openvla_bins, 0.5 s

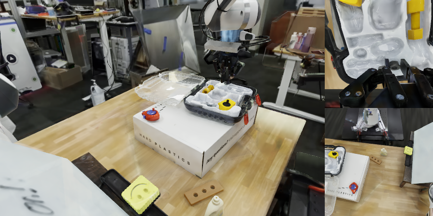R 278 -119 911, 3 89 45, -74 -28 61, 23. Camera 538, -3 -87 -50

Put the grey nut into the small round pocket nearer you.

128 128 129 128 127 128 105
